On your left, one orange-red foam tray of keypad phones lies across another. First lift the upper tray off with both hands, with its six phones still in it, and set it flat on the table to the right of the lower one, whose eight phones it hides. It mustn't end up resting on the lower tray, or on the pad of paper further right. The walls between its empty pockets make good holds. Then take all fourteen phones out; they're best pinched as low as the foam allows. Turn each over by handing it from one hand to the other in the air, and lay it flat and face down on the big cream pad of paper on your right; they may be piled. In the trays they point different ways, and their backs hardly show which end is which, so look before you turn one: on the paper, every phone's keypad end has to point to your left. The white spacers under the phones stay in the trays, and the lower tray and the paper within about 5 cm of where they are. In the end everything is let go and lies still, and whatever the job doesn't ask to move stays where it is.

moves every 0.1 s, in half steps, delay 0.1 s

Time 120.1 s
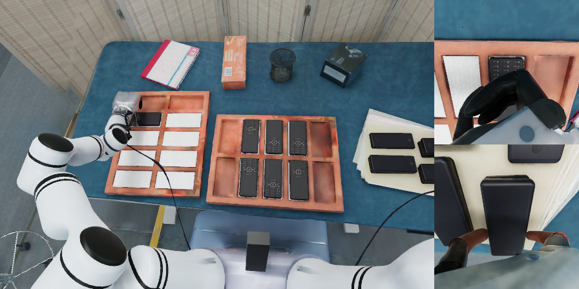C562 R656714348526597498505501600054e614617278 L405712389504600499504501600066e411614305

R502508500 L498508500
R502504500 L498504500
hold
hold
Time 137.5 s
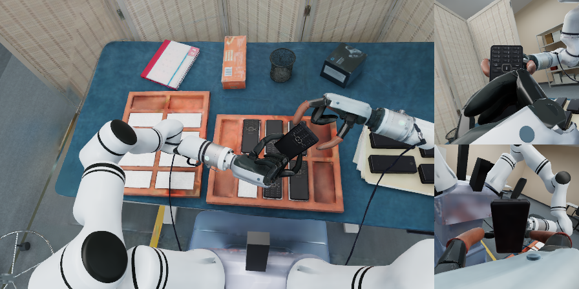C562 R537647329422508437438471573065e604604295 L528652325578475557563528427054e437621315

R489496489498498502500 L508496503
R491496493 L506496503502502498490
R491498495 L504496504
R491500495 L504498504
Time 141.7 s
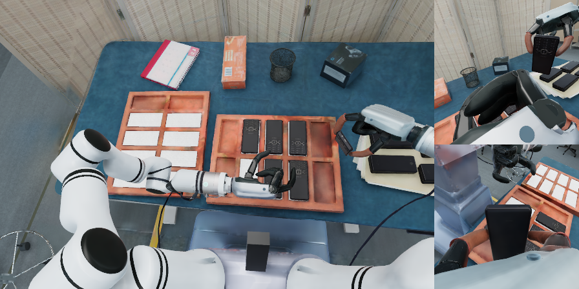C562 R567670333427563476458485589055e613587283 L524672323555522580580513441066e423622310

R549536503503522472490 L498544502475482508500
R549538503503522470490 L498542504475480508500
R549538503501522470490 L498542502475480508500
R547536503501522472490e510492477 L498542502475482507500
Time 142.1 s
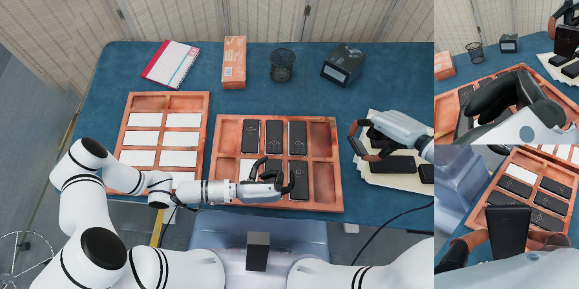C562 R578679334441580488469491594055e614584279 L523681323542539582587509451066e421625307

R547536503501520470490e510500481 L498544502473482507500
R547538503501520470490 L498542500473480507500
R547538503501520472490 L498542500473480507500
R545538504499520472490 L498544502473482507500
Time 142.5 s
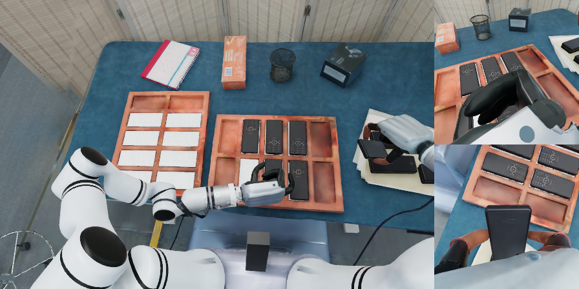C562 R589686335462592498480494598055e615584277 L523690324529556577592505462066e420629303

R543538504499518470490 L498542502474482505500
R541538504499516470490 L500542500472482505500
R539538506499516470490 L500542500472482505500
R539542506499516468490 L500540502472482505500
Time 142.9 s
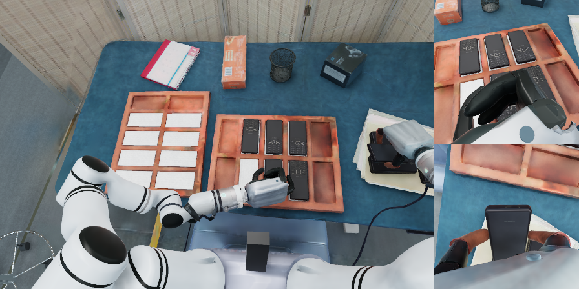C562 R600695336486599500491499600055e615590280 L522699325517571568596502474066e420633300

R537544506499514468490 L498542500472484503500
R516526502500508484490 L500524498484490502500
R513524505500508484490 L500522500484490504500
R523530506499508474490 L502526500478488502500
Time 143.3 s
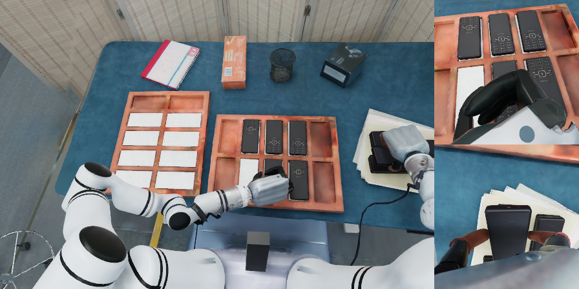C562 R607701337505600500499500600055e612599285 L522705325509581558598501482066e421636299

R510530503500506482490 L500522500482490500500
R505524506500506484490 L500518498486492499500
R508522503500506482490 L500518500486492501500
R500520504501504486490 L500516500486494501500
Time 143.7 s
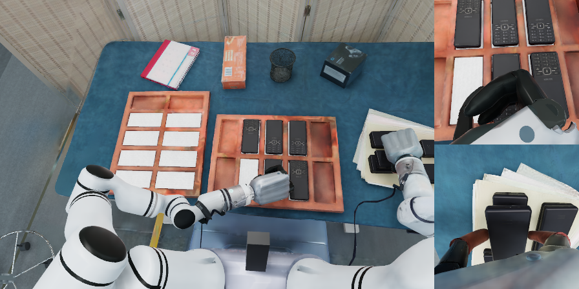C562 R609707337520598498503501600055e609608289 L522709325506587549599500489066e422637298

R500514504501502490490 L500512500490496501500
R500512504501502494490 L502508500
R500512504 L502508498498498500500
R498512502500500496490 L502510498496498500500
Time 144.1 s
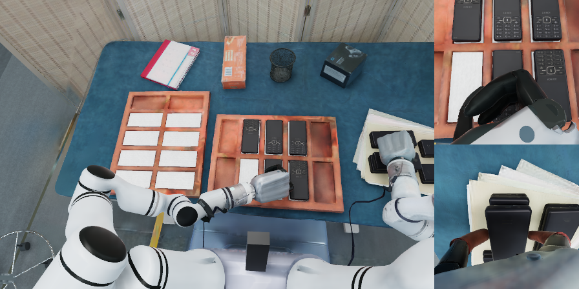C562 R609710337525597498504501600055e606613291 L522711325504589545600500491066e422638298

R500510502 L500508500
R498508502 L500506500
R500506502 L502506500
R500504500 L502504498
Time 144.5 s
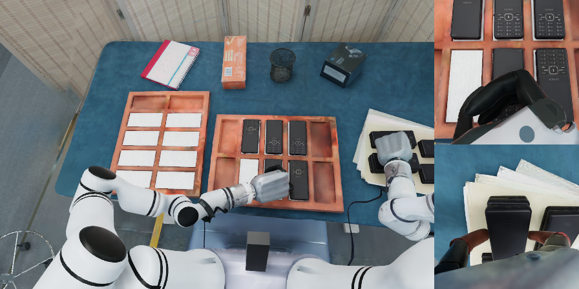C562 R609712337526596498504501600055e605615291 L522713325504590544600500492066e423638298

hold
hold
hold
R500500500502500500525 L502510500
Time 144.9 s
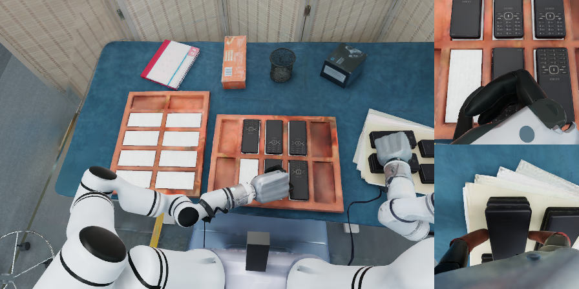C562 R609712337526596498504501600055e605615291 L521713325503590544600500492066e423639297

R500500500502500500525 L504518500
R500500500500500500514 L502514500502500500494
R500500500500500500505 L502506498500500500494
R498494500 L500504500500500500467
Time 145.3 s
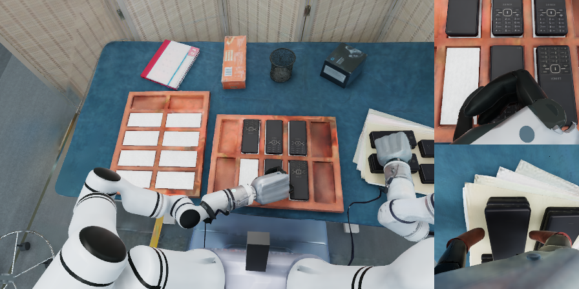C562 R609712337526596498504501600064e605615291 L522715325504590544600500492066e425640297

R500486500 L500502500500500500469
R494470503503502506500 L500502500500500500485
R488460505507504511500 L500502500500500500485
R477458510512504521500 L500494500500500500485
